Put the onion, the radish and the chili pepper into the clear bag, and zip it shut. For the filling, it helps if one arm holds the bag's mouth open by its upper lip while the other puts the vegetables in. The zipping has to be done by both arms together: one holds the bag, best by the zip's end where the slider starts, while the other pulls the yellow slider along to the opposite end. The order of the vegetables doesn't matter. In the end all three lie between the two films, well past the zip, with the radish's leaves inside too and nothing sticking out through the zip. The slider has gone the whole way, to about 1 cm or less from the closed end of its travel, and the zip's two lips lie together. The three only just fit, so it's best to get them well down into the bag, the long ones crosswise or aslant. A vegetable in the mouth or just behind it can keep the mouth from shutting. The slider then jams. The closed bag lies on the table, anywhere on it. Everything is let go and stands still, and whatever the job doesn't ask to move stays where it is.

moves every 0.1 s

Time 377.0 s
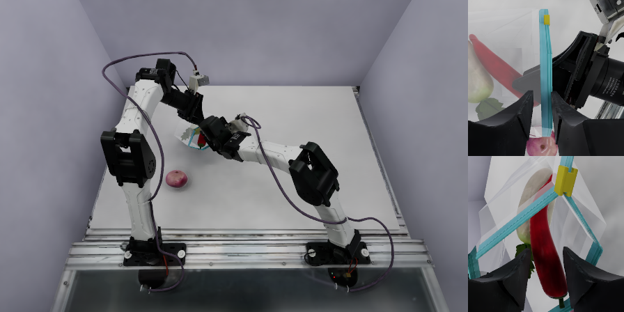C560 R475687385479557580550576458040 L475669383572568510553454429022

R482488491501495506500 L500497506504500500500
R483488491501496506500 L501497506504500500500
R485489492501496505500 L500497505503500500500
R488490494500497505500 L501497504503500500500
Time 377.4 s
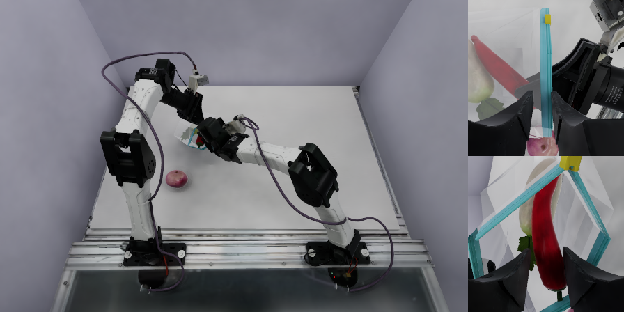C560 R472686383476556580549578460040 L475669384572568511554454429022

R493492498500498504500 L501497504
R497493500500499503500 L501497503
R499494501 L501498502
R500494501 L501498501
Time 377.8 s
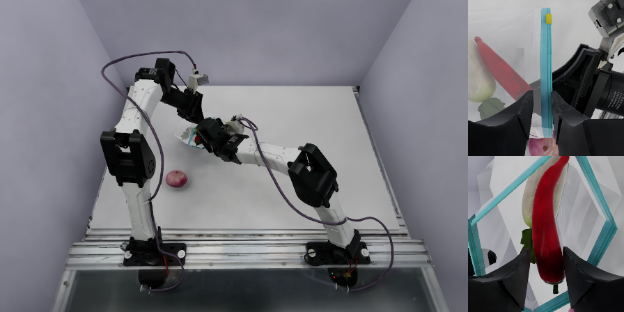C560 R470685382474555579548579461040 L475669384572568512554455428022

R501495501 L501498500
R502495501
R502495502
R502496501
R502496501
R502496502
R502496501
R502496501
R501496500
R501496500
R501496500
R501496500
R501496501
R501497500
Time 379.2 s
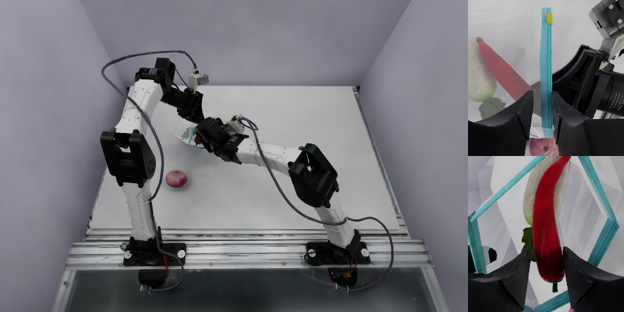C560 R470685382473555579547579461040 L475669385572568512553456428022

R500497501
R500498501
R500498501
hold
hold
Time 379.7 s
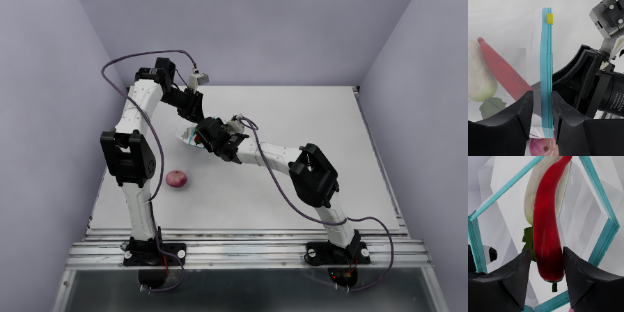C560 R470684382473555579547579461040 L475668385572568512553456428022

hold
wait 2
R505490490
R510481479
R517474469
